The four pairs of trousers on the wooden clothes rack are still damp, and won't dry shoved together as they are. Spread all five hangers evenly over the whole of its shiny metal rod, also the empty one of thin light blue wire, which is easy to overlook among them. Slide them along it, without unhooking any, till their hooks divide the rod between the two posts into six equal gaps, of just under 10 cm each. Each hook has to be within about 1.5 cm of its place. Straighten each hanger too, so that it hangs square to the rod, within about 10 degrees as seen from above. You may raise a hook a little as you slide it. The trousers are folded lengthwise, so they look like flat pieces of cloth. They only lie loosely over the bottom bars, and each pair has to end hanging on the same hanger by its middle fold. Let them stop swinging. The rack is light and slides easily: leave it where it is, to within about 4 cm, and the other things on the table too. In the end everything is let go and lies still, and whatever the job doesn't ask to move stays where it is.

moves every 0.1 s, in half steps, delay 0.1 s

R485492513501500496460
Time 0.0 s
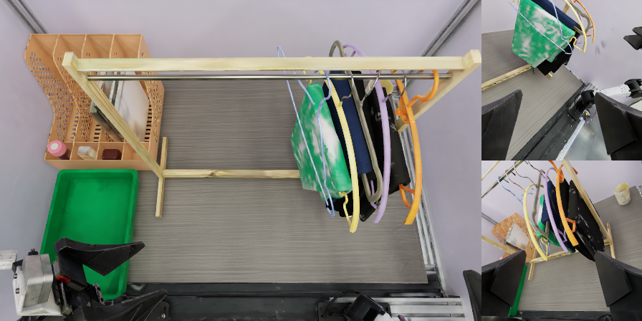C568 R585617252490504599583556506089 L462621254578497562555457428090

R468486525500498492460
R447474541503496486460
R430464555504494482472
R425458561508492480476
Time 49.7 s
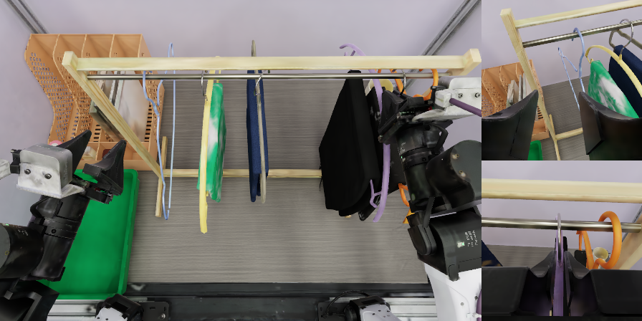C568 R561613326495498600600499505012 L444607301524494597597510477049

R497494503
R497496503
hold
hold
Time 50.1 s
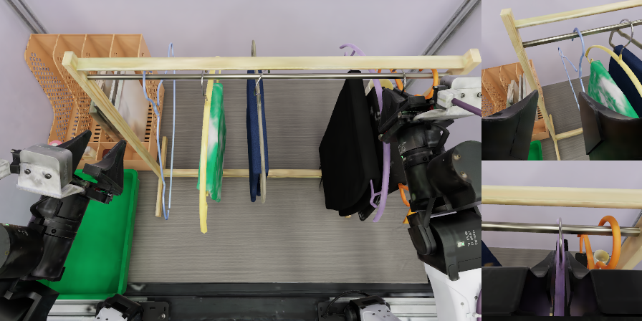C568 R561611326494496600600500506012 L444607301524494597597510477049

hold
R500502500499500499488
R500502500499500499488
R500502500499500499494
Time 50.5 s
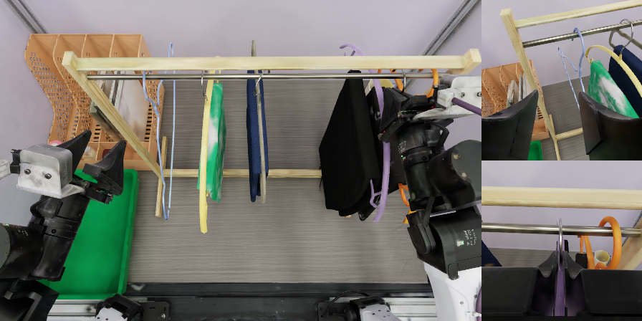C568 R561612327495496600600500505004 L444607301524494597597510477049

hold
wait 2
R494492500
R487482499
R470478499501502499497
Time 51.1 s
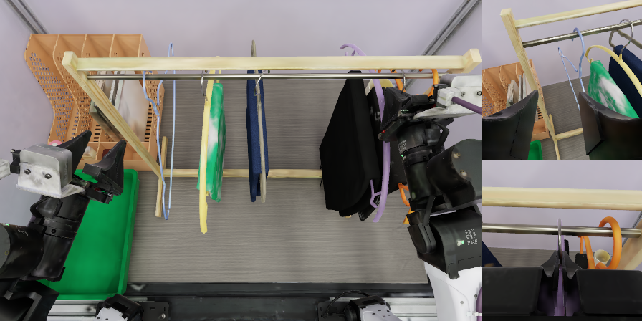C568 R561611327494497600600500506004 L444607301524494597597510477049

R455478495
R439478491506504500497
R436478491506508500497
R435478493506512500497
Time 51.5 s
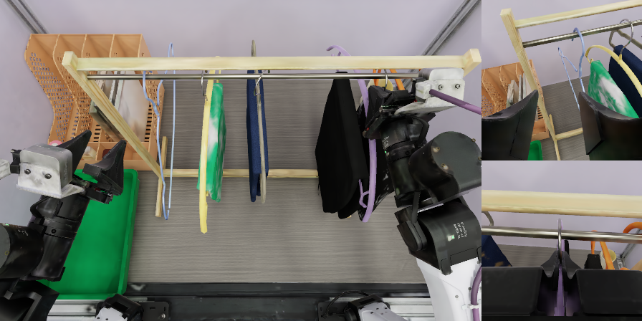C568 R550611327492499600600500508004 L444607301524494597597510477049

R435478493507514498497
R443478493508514500497
R455478492508516500497
R470478494508514500497
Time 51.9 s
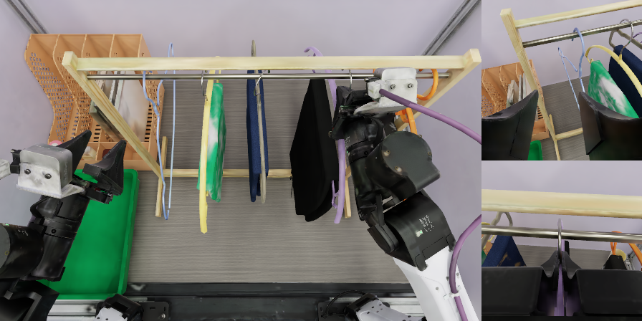C568 R537611327494499600600499506004 L444607301524494597597510477049

R477480495508514500497
R483482495508510500497
R483484495507508501497
R481486493507506501497
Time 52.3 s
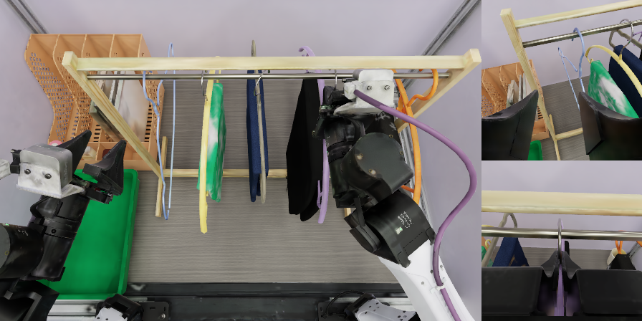C568 R533611327498499600600499502004 L444607301524494597597510477049

R484486493507504501497
R487490493506504500497
R489494495506502500497
R487500496
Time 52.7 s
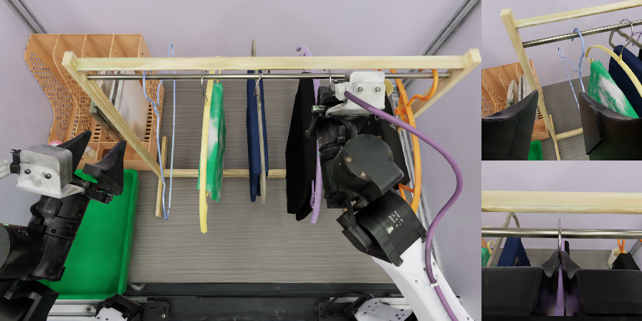C568 R531611327499498600600499500004 L444607301524494597597510477049

R486502495
R487502496
R491502495
R494502494
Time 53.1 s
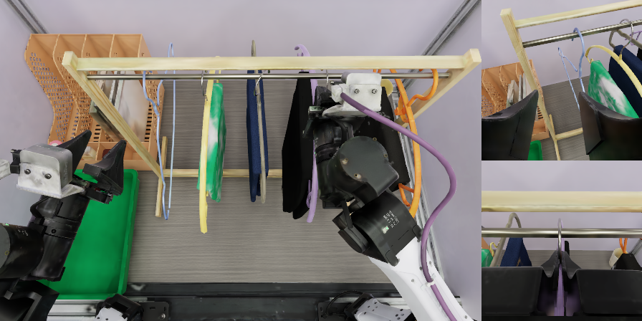C568 R530611327500497600600500500004 L444607301524494597597510477049

R494502494
R494502494
R494502494
R496502496
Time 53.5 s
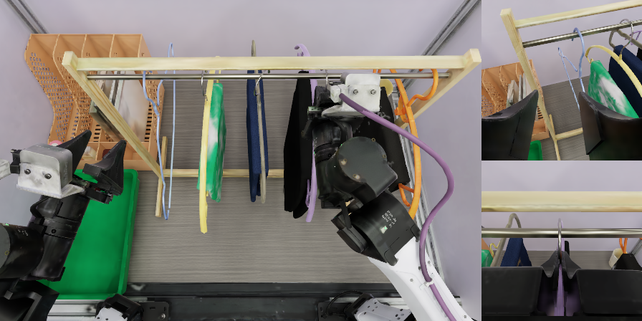C568 R530611327500496600600500500004 L444607301524494597597510477049

R500502494
R500504494
R501502493
R501502493
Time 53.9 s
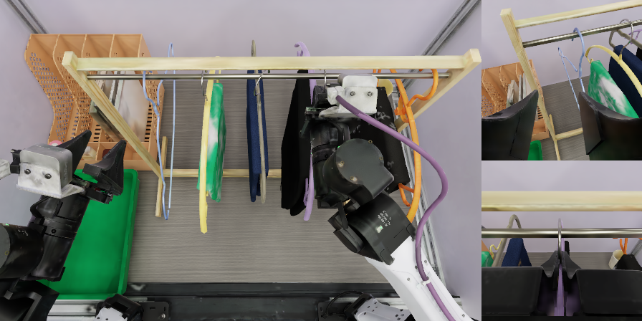C568 R529611327501495600600499499004 L444607301524494597597510477049

R501502496
R503502497
R503502497
R503502497
R503502497
